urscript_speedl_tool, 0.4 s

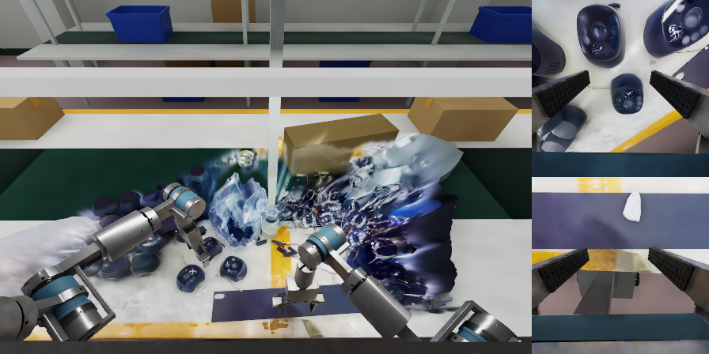R 98 877 278, 0 100 -1, 100 0 7, 93. L -244 869 458, 1 100 0, 69 0 -72, 92. Base. Camera 933, 0 70 71, 100 0 0

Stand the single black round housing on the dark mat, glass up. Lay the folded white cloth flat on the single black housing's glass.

speedl(in_tool([0.000, 0.000, 0.000, 0.00, 0.00, 0.00]), a=5) # right
rq_move(2) # right
speedl(in_tool([0.000, 0.000, 0.000, 0.00, 0.00, 0.00]), a=5) # left
rq_move(3) # left
set_base([0.044, -0.014, 0.007])
